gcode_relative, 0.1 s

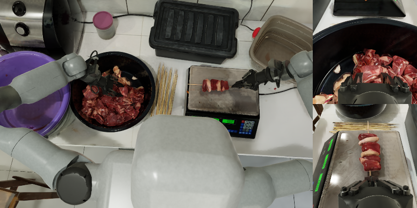R 444 -321 124, -2 61 -80, 100 1 -1, 3. L 406 180 67, -3 -62 -78, -100 1 3, 41. Camera 11 4 1141, 31 2 -95, 6 -100 0

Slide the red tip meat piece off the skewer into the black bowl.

T1 G91 G1 X-0.2 Y-0.3 Z-0.8 A0.0 B0.0 C0.0 S0.0
T2 G91 G1 X0.0 Y0.5 Z-1.7 A0.0 B0.0 C0.0 S30.9
